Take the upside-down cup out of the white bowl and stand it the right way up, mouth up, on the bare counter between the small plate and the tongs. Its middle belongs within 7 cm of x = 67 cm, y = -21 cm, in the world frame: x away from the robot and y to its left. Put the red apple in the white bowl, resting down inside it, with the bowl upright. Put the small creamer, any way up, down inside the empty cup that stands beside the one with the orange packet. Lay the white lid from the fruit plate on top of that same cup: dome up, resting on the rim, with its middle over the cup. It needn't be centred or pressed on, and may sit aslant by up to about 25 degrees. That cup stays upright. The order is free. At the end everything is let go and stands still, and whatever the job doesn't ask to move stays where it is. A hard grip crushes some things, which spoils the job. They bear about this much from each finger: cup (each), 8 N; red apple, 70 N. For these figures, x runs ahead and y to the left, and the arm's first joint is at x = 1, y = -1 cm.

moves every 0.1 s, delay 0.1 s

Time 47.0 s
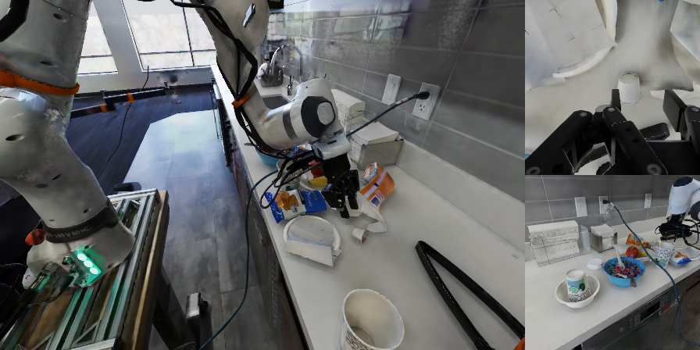C534 R557610363533588466573500568045e453476365

R507522487500495501492
R508520489500495501492
R509518490500495501494
R508515492500496501500
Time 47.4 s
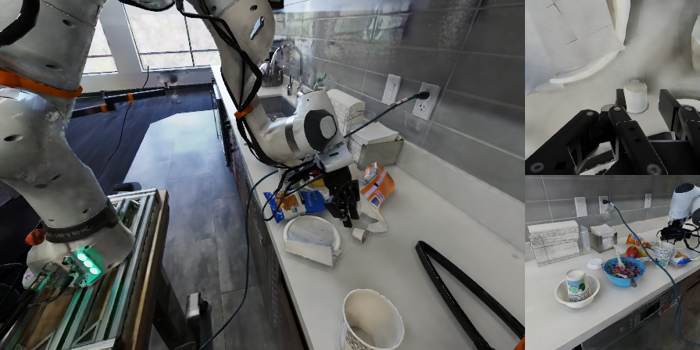C534 R558616360534588467571500571037e456479365

R508512493500496501500
R507510494500497501500
R507509495
R506509495
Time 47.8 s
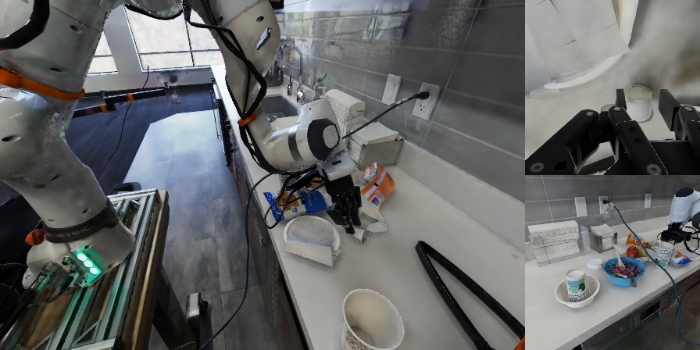C534 R559620358534588467570500572037e459482366

R506509495
R506508495
R505506496
R504503497
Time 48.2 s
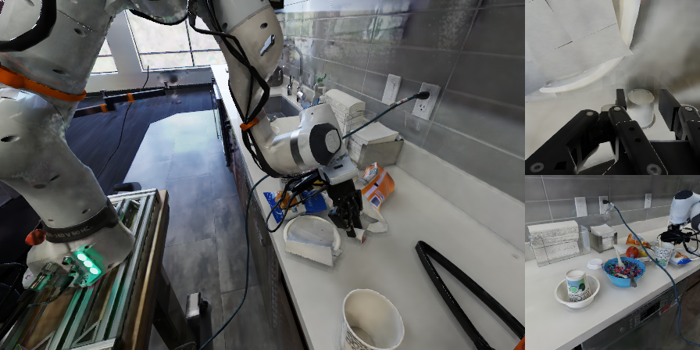C534 R560622357534588467569500572037e460484366

R503502498
R502501498
R501500498
hold
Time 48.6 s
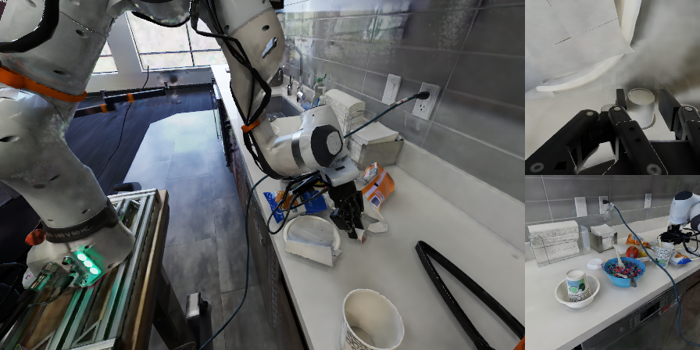C534 R561623356534588467569500573037e461484366

hold
R499501503
R499501503
R499501502
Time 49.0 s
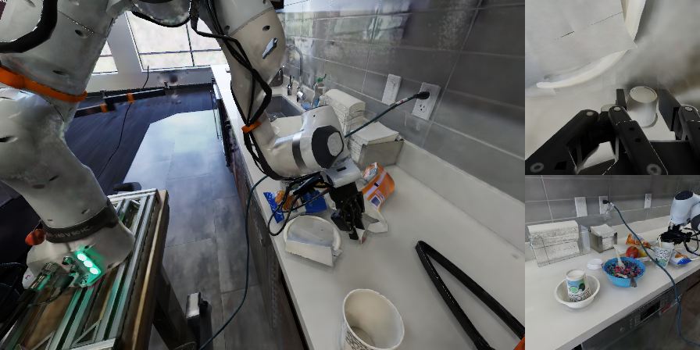C534 R561623356534588468568500573037e461485365

hold
hold
hold
hold
